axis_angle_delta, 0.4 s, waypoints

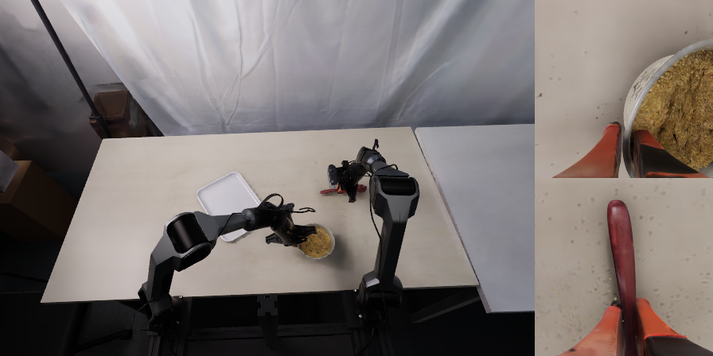R 412 -287 22, 8 20 -98, 100 1 9, 9. L 195 -104 51, 0 -37 -93, 2 -93 37, 5. Camera -170 -14 966, 57 0 -82, -3 -100 -2

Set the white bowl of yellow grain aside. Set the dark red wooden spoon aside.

right position: -0.1 0.1 -0.3; rotation: 0.67 0.66 -0.32 0.4; gripper: 0.0
left position: -0.2 0.1 -0.1; rotation: 0.60 0.71 -0.37 1.0; gripper: 0.0
